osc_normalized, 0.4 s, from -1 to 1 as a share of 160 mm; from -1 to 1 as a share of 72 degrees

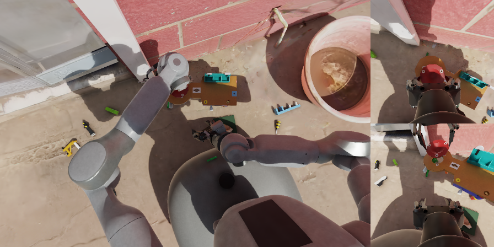R 336 29 138, 39 24 -89, 25 -96 -15, 66. L 517 62 181, 1 -3 -100, 18 -98 3, 84. Camera 312 99 1142, 5 -2 -100, -32 -95 0

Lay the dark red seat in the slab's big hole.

[-0.008, 0.015, -0.108, -0.056, 0.023, -0.079, -0.37, 0.012, 0.009, -0.121, 0.015, 0.002, 0.002, 0.12]
